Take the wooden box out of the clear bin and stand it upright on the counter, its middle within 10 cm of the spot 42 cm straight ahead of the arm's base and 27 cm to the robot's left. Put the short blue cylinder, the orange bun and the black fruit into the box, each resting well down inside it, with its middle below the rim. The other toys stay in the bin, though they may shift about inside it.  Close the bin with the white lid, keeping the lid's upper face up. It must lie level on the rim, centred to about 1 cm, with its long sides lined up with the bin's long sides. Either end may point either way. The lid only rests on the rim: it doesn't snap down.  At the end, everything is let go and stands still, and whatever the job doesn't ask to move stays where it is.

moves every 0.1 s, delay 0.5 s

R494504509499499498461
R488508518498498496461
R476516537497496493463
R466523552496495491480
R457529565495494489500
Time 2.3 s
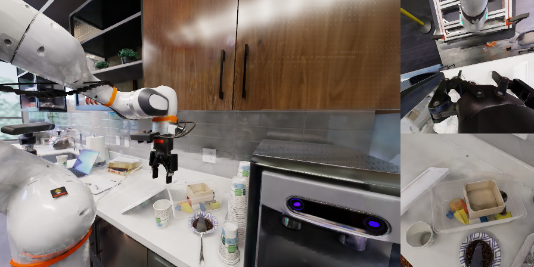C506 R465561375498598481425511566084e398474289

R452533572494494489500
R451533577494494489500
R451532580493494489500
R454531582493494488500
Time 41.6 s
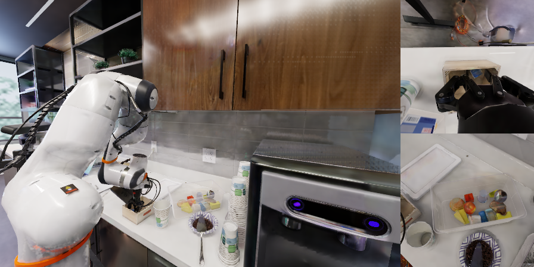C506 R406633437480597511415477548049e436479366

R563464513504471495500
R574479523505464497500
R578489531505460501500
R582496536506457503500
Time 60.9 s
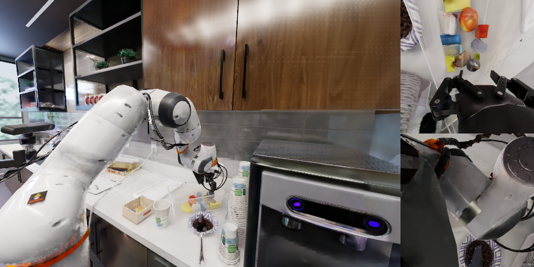C506 R518614472507592539462467586078e467492364

hold
hold
R503510505500501501490
R506520511500500501490
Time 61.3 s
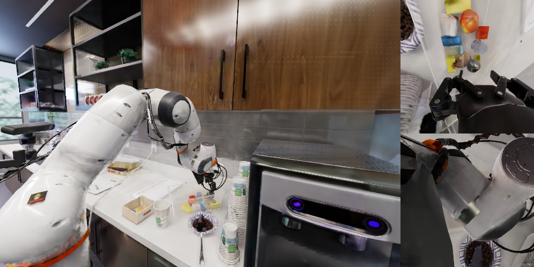C506 R518614472507592538462467586078e466492364

R509537518500500500490
R512552526
R513553529
R513549530
R512535524
R512521518
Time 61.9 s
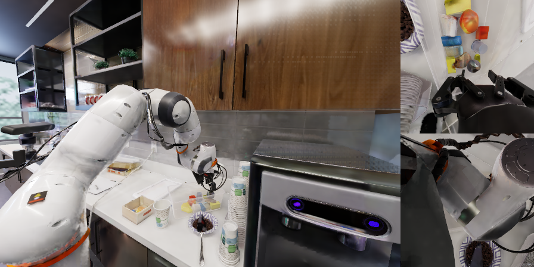C506 R517615472506592538463467587068e467493364

R511511513
R510506510
R509505509
R508506508
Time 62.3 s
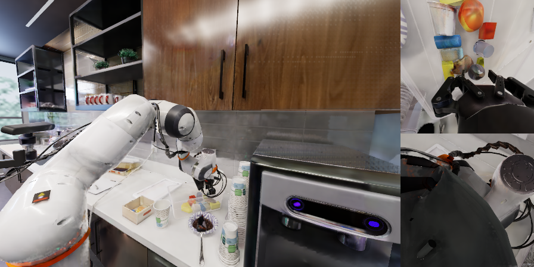C506 R518627476505593537463467587068e470500370

R506507507
R505508505
R503506503
R502503502
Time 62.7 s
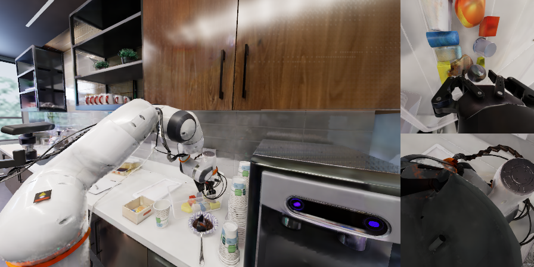C506 R519629478505592538463466587068e471504372

hold
R500498499
R500497499
R499497498
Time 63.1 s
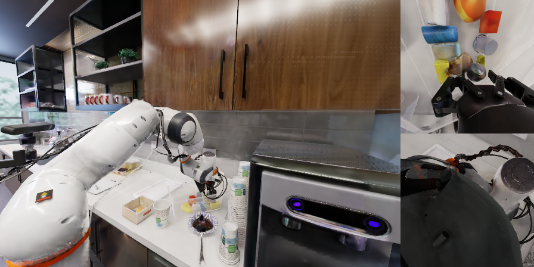C506 R520630479506592538462467586068e471506373

R499498498
R499498498
R499498498
R499498498
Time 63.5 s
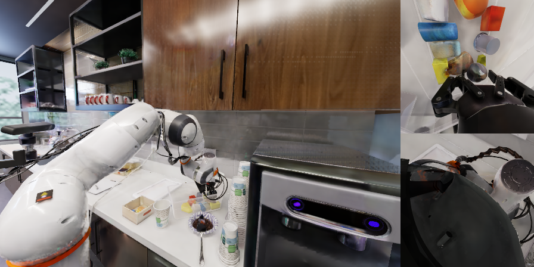C506 R521631480507592538462467586068e471507373

R499498498
R499498498
R499498498500500501460
R499498498500500501460
R499499498500500501460
R498499497500500501460
R498500497500500501460
R498500498500500501460
R498499498
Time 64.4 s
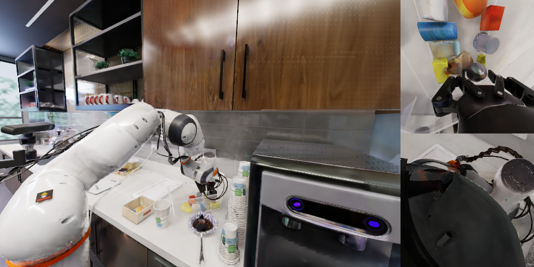C506 R521631480507592539462467586062e471507373

R498499499
hold
hold
R499488500
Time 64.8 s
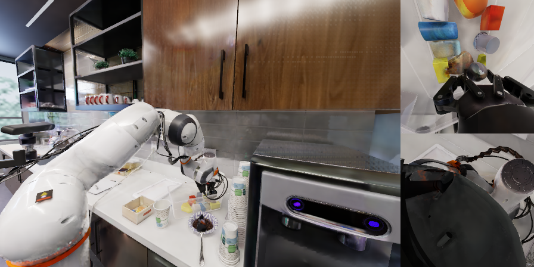C506 R521631480507592538462467586058e471507373

R500476500
R500451500
R499432498
R490424494497499501490
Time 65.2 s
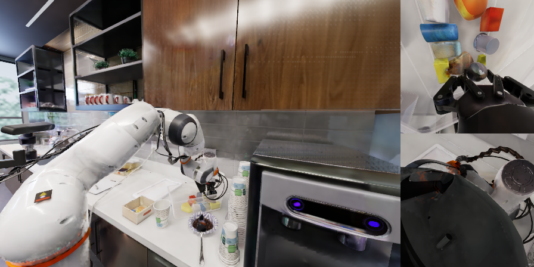C506 R521630479506592539463466586058e472506373

R480424489496498501490
R457444481494494502490
R438464475493492502490
R421484470491489503490
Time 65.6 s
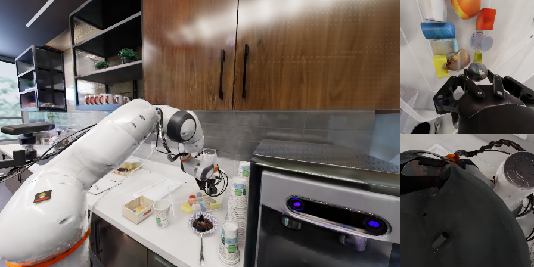C506 R521623481507592539462466586058e470502371

R412496466490487502490
R409500465490485501490
R409499465490484500490
R411497465490483499490
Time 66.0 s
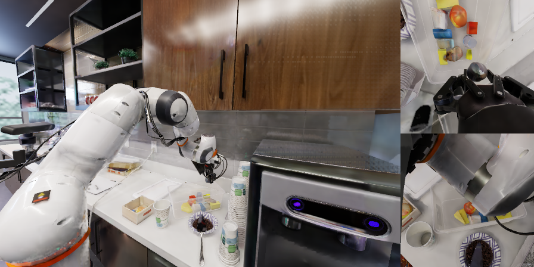C506 R516602479506593536458470585058e463489364

R413495465490483498490
R414493466490482497490
R415493467490482496490
R415493468490482495490
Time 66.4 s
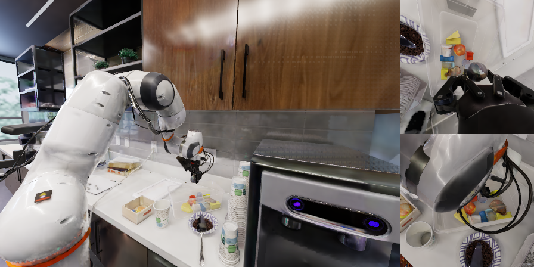C506 R490600470499596527448477582058e452479358

R416493470491483495490
R416493471491483494490
R417493472492483494490
R428505477493486494490
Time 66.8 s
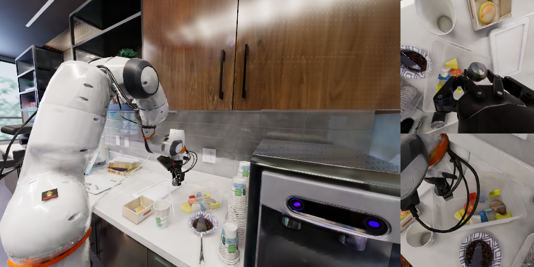C506 R462601459495599516434485574058e441473353

R439516482495488495490
R461536491497492497490
R477553498498495499490
R487558504
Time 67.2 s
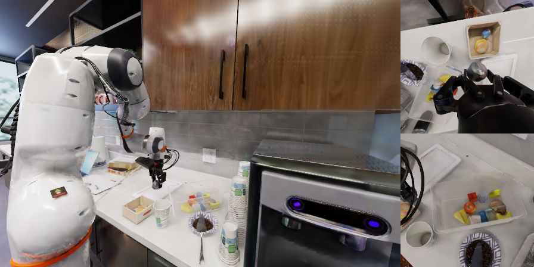C506 R434601449497600504421495561058e431469349

R491560505501499503490
R492552502501500504490
R491543499501500503490
R492533501
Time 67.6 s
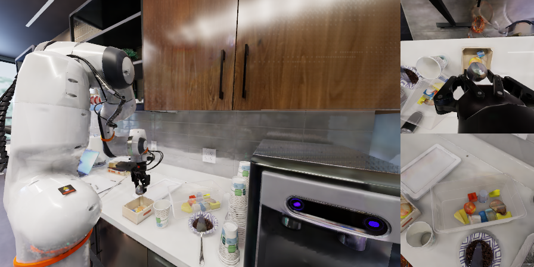C506 R417606440504600497414505550058e426469349

R492526504
R493517509503501501490
R494511512503501501490
R495507513503500501490
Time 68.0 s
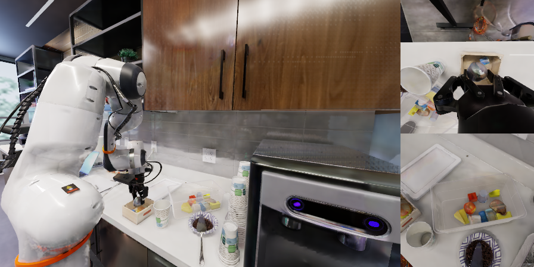C506 R416622436504600496413506549058e431473358

R496505513
R496504513
R496504513
R496504511
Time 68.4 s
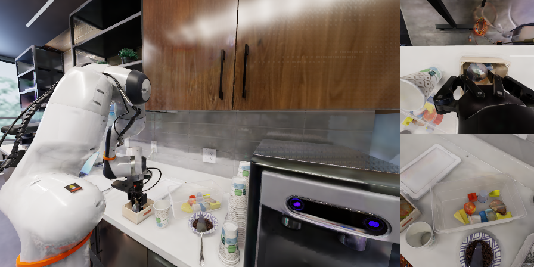C506 R415629433503600495413505549058e432476363

R497504509
R498503507
R499502505
R500501503
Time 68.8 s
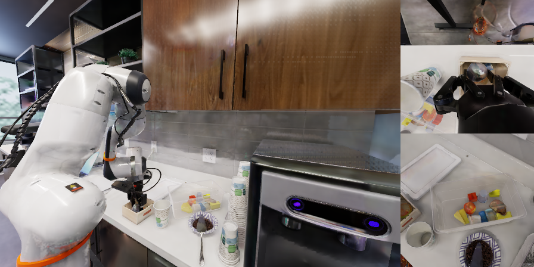C506 R415629434503600496413505549058e432476363

hold
hold
R501498498
R501498498
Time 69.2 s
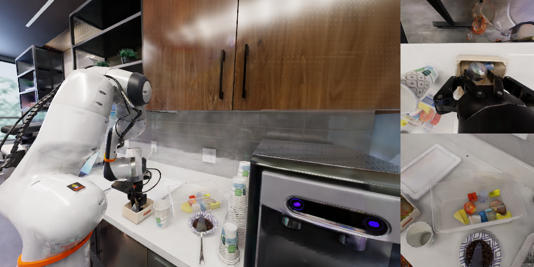C506 R414630436502600498413503549058e432477365

R501498498
R501498498
R501498498
R501498498
R501498498
R501498498500500500514
R501498498500500500509
R501498498500500500509
R501498498
R501498498
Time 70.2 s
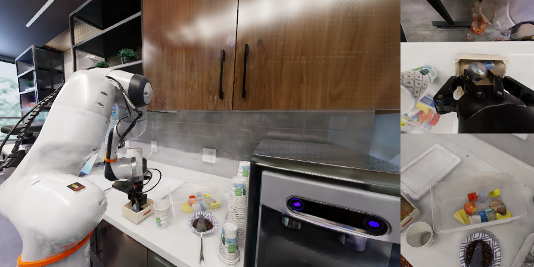C506 R414630437502600498413503549058e432478366

R501498498
R501498498
R500498498
R500499499
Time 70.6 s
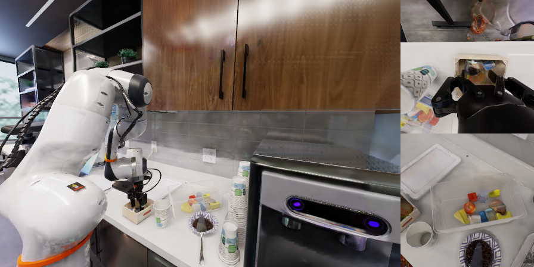C506 R414630437502600498413503549068e432478365

hold
hold
hold
R499489500
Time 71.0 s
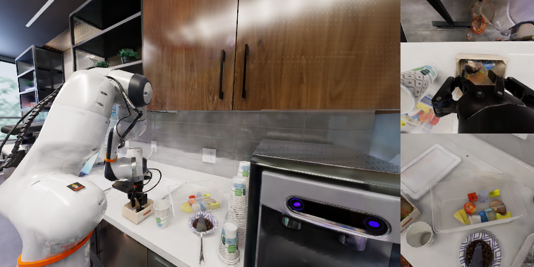C506 R414630437502600498413503549067e432477365

R499478500
R503463506
R507452510
R516457526
R522467541
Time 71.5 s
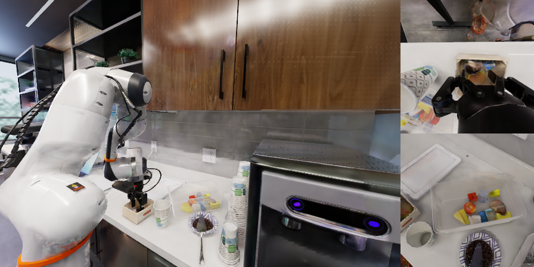C506 R414630436502600498413503549067e432477364

R528484560
R531499574499500503500
R534511584499500505500
R535520590498500506500
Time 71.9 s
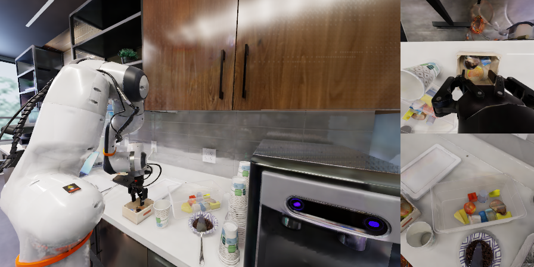C506 R415621438502600498413503549067e431474360

R533525585497500505500
R531526580497500504500
R523524565498499503500
R517521551
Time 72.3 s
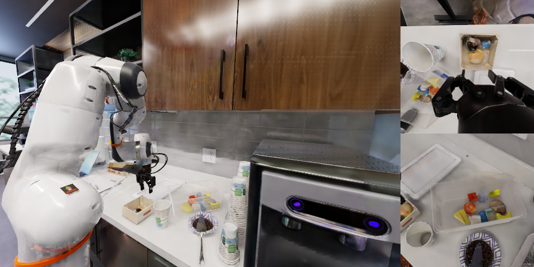C506 R423611452505600501413504549067e432474359

R509517533
R504514520
R502512512498498499500
R502512508498498498500
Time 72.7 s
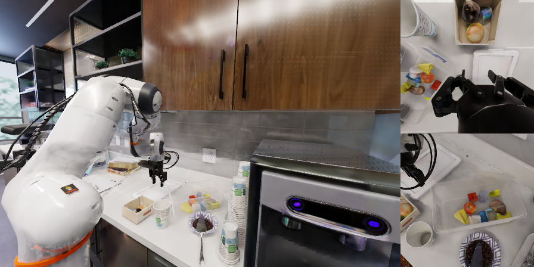C506 R433612474500600501414500550067e440483371

R503512507498499498500
R503512507
R502510506
R501506504
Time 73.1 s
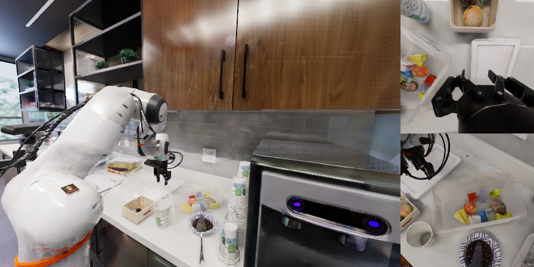C506 R436614482498600501414498550067e443490377

R501502502
R501498500
R501496498
R500496498
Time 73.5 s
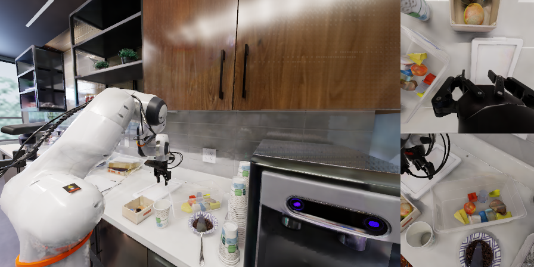C506 R436616483500600500413500549067e442491379

R500497497
R500497497
R500497497
R500497497
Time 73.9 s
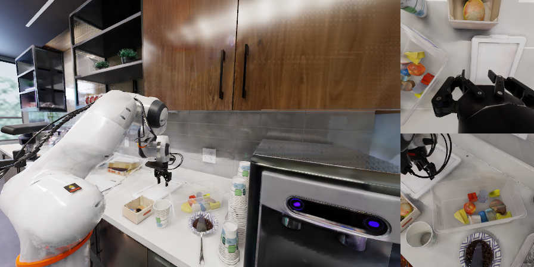C506 R437618485500600499413500549067e442493380

R500497497
R499498497
R499499496
R499500496
R499500497
R499500498
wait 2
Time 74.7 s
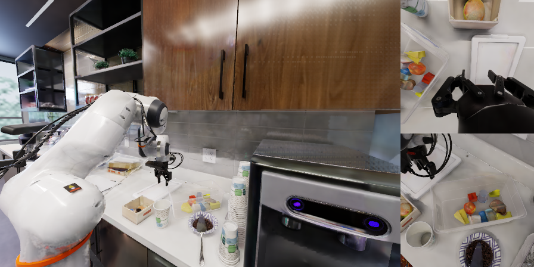C506 R437617485500600499413500549067e442493380

hold
hold
hold
R505509510500500501476
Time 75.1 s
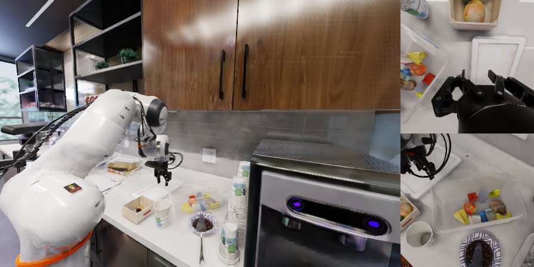C506 R437617484500600499413501549067e442493380

R510517519500499501476
R519533533500499501478
R525548546500499501494
R522556544
R516559537
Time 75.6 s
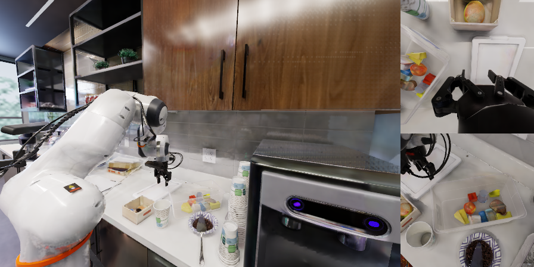C506 R437617484500600499413501550067e442493380

R507550526
R503538518499497500500
R501522514500497499500
R502512512501497499500
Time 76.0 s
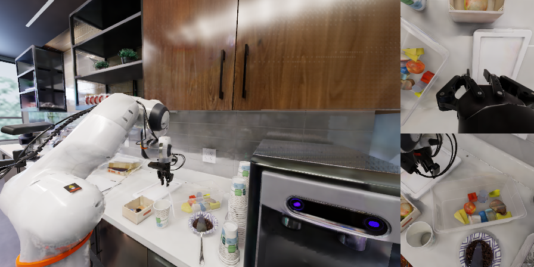C506 R441621489500600500414500551044e444498383

R503506511501497499500
R503506510501497499500
R503507509501497499500
R502507508500497499500
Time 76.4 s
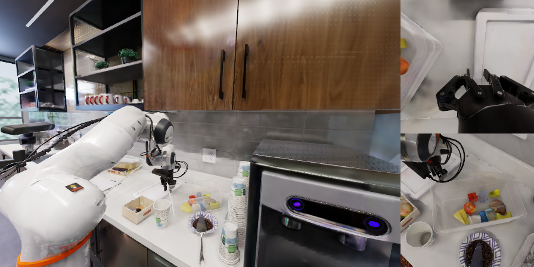C506 R444635494498600498414499551044e446509390

R502508507
R501507506
R500506504
R500503501
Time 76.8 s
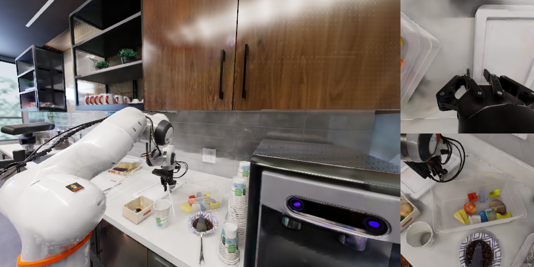C506 R444635495499600499414499551044e446511391

hold
R501497498
R500498497
R500498497
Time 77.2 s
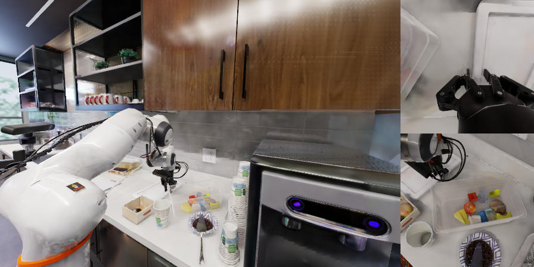C506 R444637496499600499413500549044e445512392

R500498498
R500498498
R500498498
R500498499
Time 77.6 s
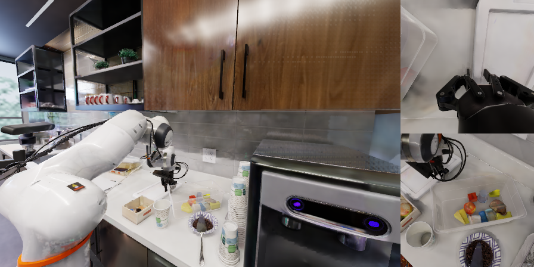C506 R444638497499600499413500549044e445514392

R500498499
R500498499500500500460
R500498499500500500460
R500498499500500500460
R500500498500500500474
R500501498500500500478
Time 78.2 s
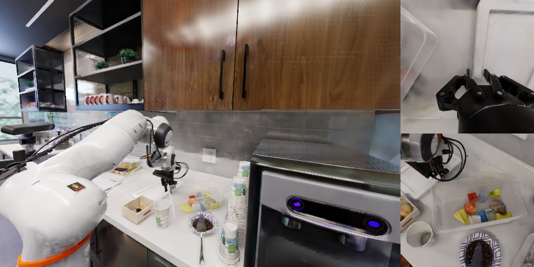C506 R444638497499600499413500549044e445514392

R500501498500500500479
R500500498500500500479
R500500498
R500500498
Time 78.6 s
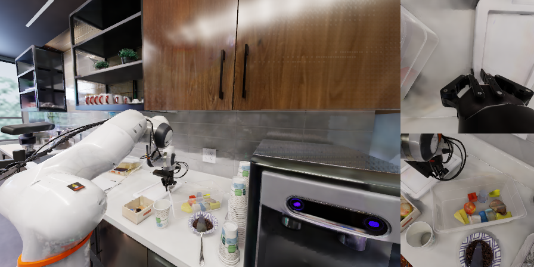C506 R444637497499600499413500549021e445513392

R500500498
R500500498
R500490498
R500481498
R500463499
R500447500
R499430499
R497420498
R501423491500503503490
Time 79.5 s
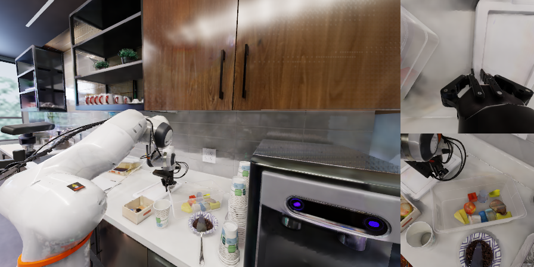C506 R444637497500600499413500549021e445513392

R505430485500505504490
R517447473500509504490
R526461464500512504490
R536476454501516504490
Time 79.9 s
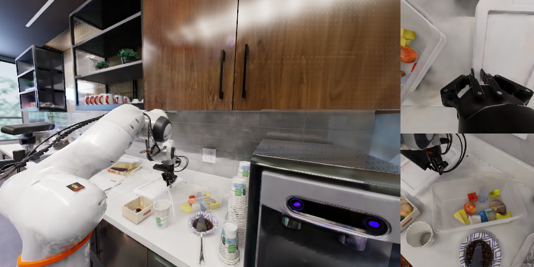C506 R446623497502600499413503549021e444506389

R542484448501519504490
R546489447502521504490
R547491447503522503490
R547493449504522502490
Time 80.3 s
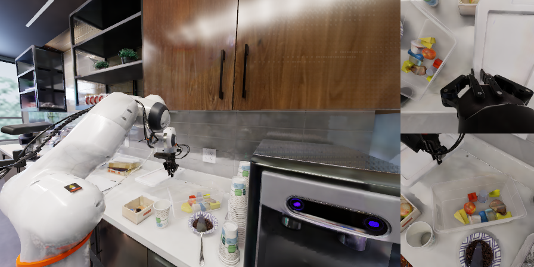C506 R450603493503600499415503553021e444494381

R546494450504522502490
R545496452504522502490
R545498453504523502490
R545500456505522501490
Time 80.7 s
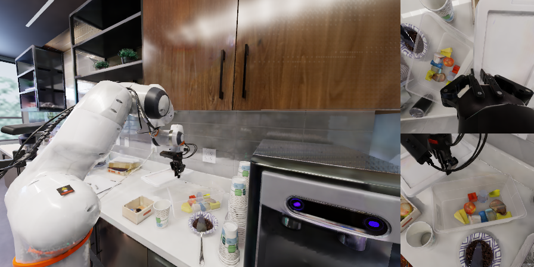C506 R465600477502600496425504566021e446485371

R545502457505522501490
R540502464505520501490
R535502470505518501490
R525499482505514501490
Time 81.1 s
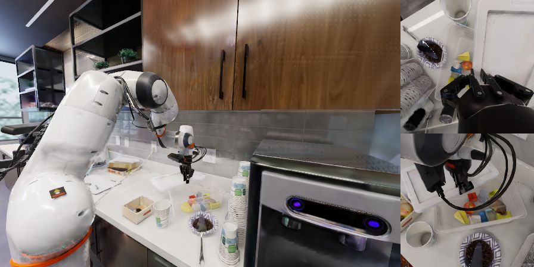C506 R482600460501600495439504579021e447479361

R518497490505512501490
R508495501505508501490
R503493508505506501490
R500493512505504501490
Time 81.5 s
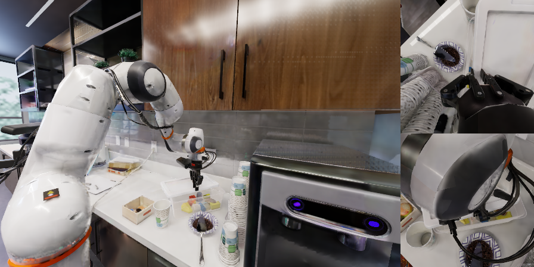C506 R497603443500600495455504589021e449476355

R499493513505504501490
R499493513505504500490
R499493512505503500490
R499493510504502500490
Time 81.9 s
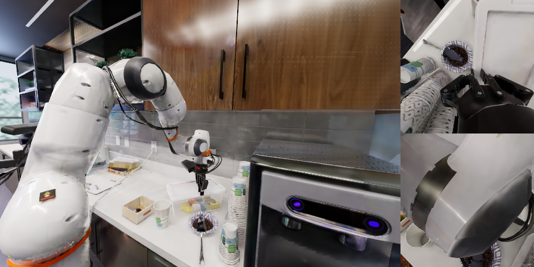C506 R503604436500600495463504593021e450475353

R498495507
R498498504
R499500502
hold
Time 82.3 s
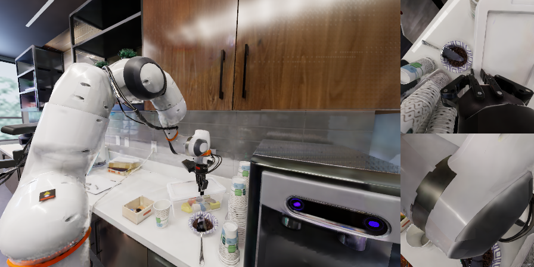C506 R504604437499600497464503593021e449475353

hold
hold
hold
hold
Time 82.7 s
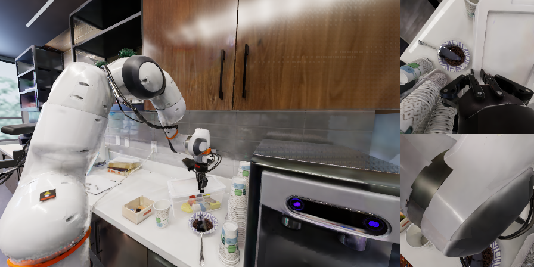C506 R503602439499600500466500594021e449475352

R501505500
R500510500
R500514500
R500516501
R501517502
R502516503
R502513503
R502509503
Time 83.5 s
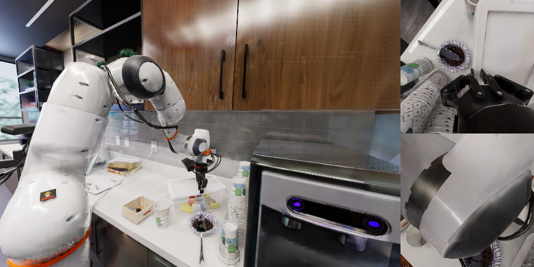C506 R503603439499600500466500594021e449475353

R502507503
R502505503
R503505503
R503505503
